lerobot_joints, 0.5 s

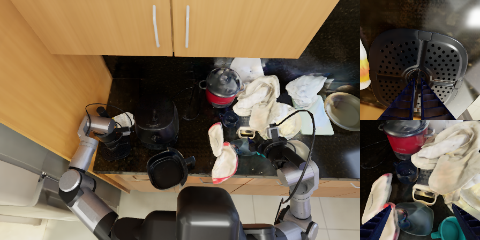R joints -19 -47 -27 -131 -59 91 -81, 442 -325 187, 78 19 -59, 24 -97 0, 103. L joints -60 69 -44 -67 81 89 146, 435 411 19, 1 -3 -100, -92 -40 1, 11. Camera 57 36 1122, 44 2 -90, 3 -100 -1
{"right_j1.pos": -18.8, "right_j2.pos": -47.4, "right_j3.pos": -27.3, "right_j4.pos": -130.7, "right_j5.pos": -58.8, "right_j6.pos": 91.1, "right_j7.pos": -80.8, "right_grip.pos": 100, "left_j1.pos": -60.3, "left_j2.pos": 68.6, "left_j3.pos": -43.7, "left_j4.pos": -66.5, "left_j5.pos": 80.8, "left_j6.pos": 89.0, "left_j7.pos": 145.6, "left_grip.pos": 11}

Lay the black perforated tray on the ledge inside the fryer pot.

{"right_j1.pos": -18.8, "right_j2.pos": -47.4, "right_j3.pos": -27.3, "right_j4.pos": -130.7, "right_j5.pos": -58.8, "right_j6.pos": 91.1, "right_j7.pos": -80.8, "right_grip.pos": 100, "left_j1.pos": -60.2, "left_j2.pos": 68.6, "left_j3.pos": -43.9, "left_j4.pos": -66.8, "left_j5.pos": 80.4, "left_j6.pos": 88.9, "left_j7.pos": 145.8, "left_grip.pos": 0}
